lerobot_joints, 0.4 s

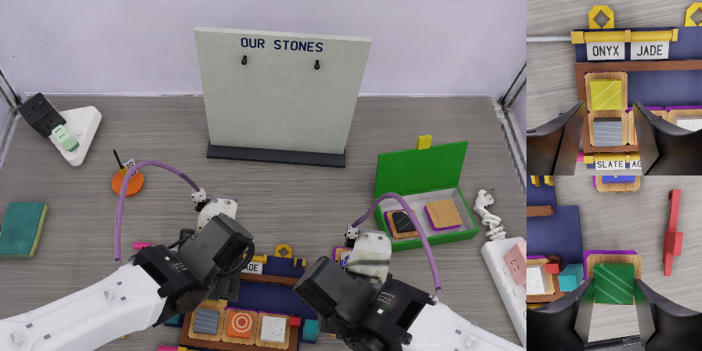R joints 49 79 51 -45 29 53, 216 -142 96, 53 -12 -84, -16 -99 4, 39. L joints -44 94 59 -27 -20 -30, 286 81 81, 55 -8 -83, -15 -99 -1, 48. Camera -11 2 861, 54 -1 -84, -1 -100 1
{"right_j1.pos": 48.5, "right_j2.pos": 79.4, "right_j3.pos": 51.4, "right_j4.pos": -45.0, "right_j5.pos": 29.0, "right_j6.pos": 53.5, "right_grip.pos": 45, "left_j1.pos": -44.5, "left_j2.pos": 94.0, "left_j3.pos": 59.2, "left_j4.pos": -26.6, "left_j5.pos": -19.6, "left_j6.pos": -30.5, "left_grip.pos": 55}

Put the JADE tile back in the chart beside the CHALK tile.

{"right_j1.pos": 45.3, "right_j2.pos": 85.9, "right_j3.pos": 52.2, "right_j4.pos": -34.0, "right_j5.pos": 27.6, "right_j6.pos": 49.6, "right_grip.pos": 0, "left_j1.pos": -44.5, "left_j2.pos": 94.0, "left_j3.pos": 59.2, "left_j4.pos": -26.6, "left_j5.pos": -19.7, "left_j6.pos": -30.5, "left_grip.pos": 54}
